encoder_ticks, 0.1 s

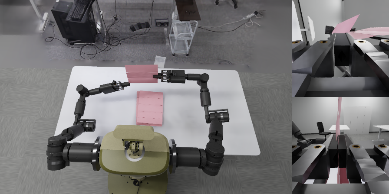R joints -38 69 70 -56 119 87 -77, 534 -99 402, 0 100 0, 100 0 -1, 1. L joints -120 -93 88 -61 -103 83 3, 529 98 289, 13 -95 28, -6 28 96, 0. Camera -142 -41 1379, 46 0 -89, 4 -100 2
1610,2833,2843,1416,3397,3033,1172,1,685,990,3049,1356,875,2990,2078,0

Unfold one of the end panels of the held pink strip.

1610,2833,2843,1416,3397,3033,1172,0,708,993,3062,1310,876,2967,1959,0
